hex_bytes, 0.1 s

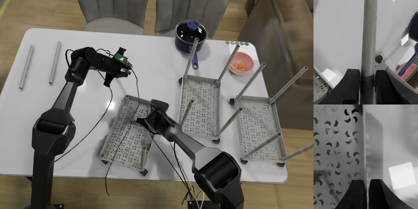R 65 858 357, 6 97 23, 96 1 -28, 2. L -67 753 561, 56 75 35, 40 -61 68, 13. Camera 919, 7 88 48, 100 -8 0

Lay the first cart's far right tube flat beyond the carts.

800800800800800800FFF8737B5818824839868FFF
